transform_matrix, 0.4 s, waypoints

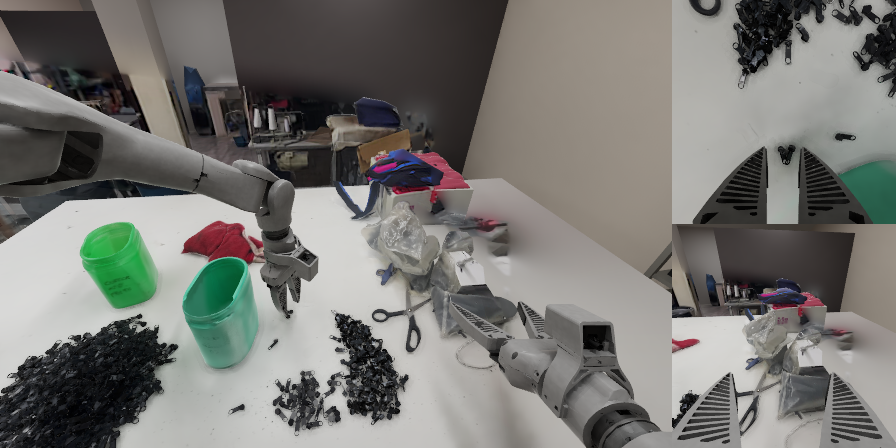R 229 -255 213, 93 1 -36, 1 -100 -1, 119. L 383 154 43, 1 -1 -100, -87 50 -1, 43. Base. Camera -106 27 628, 83 0 -55, 0 -100 -1
right matrix: 0.360 0.007 0.933 0.229 -0.009 -1.000 0.011 -0.255 0.933 -0.012 -0.360 0.213; gripper: 0.119
left matrix: -0.497 -0.868 0.011 0.383 -0.868 0.497 -0.009 0.154 0.002 -0.014 -1.000 0.043; gripper: 0.043
base: 0.000 0.000 0.000

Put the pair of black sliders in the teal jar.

left matrix: -0.495 -0.869 0.008 0.381 -0.869 0.495 -0.006 0.156 0.002 -0.010 -1.000 0.042; gripper: 0.044
